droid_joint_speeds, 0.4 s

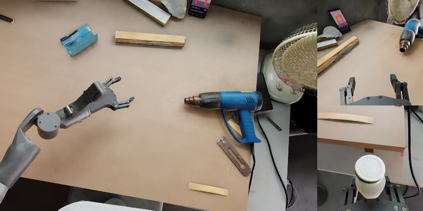R joints -18 71 -101 -86 19 -68 -66, 25 -377 172, 80 17 -57, 21 -98 0, 53. L joints 10 31 21 -104 -20 7 -21, 426 57 293, 67 -70 -26, -73 -69 0, 72. Camera 154 29 1127, 28 -10 -95, 17 -97 15

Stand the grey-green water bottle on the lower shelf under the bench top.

[-0.71, -0.20, 0.97, 0.24, 0.42, 0.00, 0.72, 0.84, 0.00, 0.00, 0.00, 0.00, 0.00, 0.00, 0.00, 0.00]
